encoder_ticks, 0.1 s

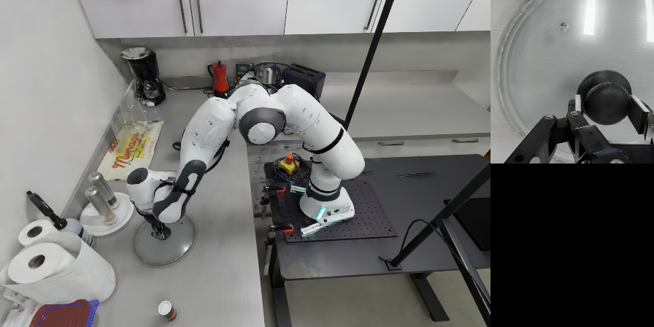R joints 5 44 0 -101 -1 146 3, 651 62 51, 0 0 -100, -8 100 0, 46. Camera 347 608 983, -5 -70 -72, -100 7 0
2107,2550,2045,895,2038,3714,2084,46

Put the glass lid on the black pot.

2107,2539,2045,882,2038,3716,2084,6
